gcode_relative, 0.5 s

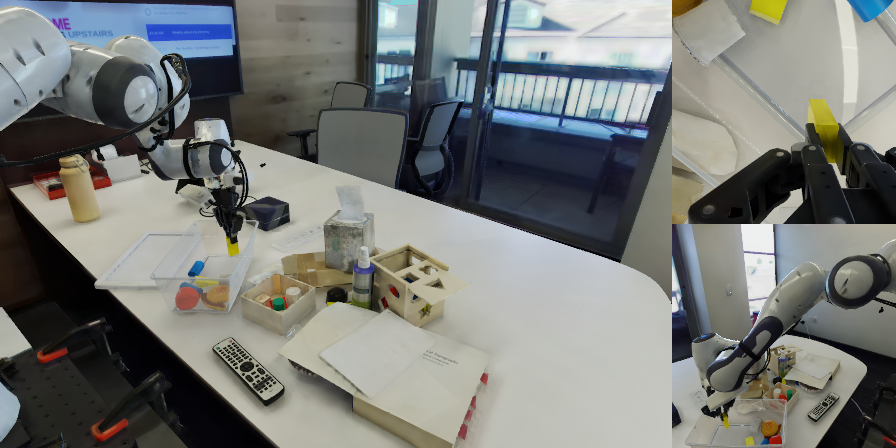R 666 319 94, 3 -4 -100, 12 99 -4, 15. Camera 41 -599 649, 69 58 -43, 64 -77 -1

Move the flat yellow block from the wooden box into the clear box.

G91 G1 X-1.9 Y-0.7 Z-16.1 A0.1 B0.2 C0.1 S0.2
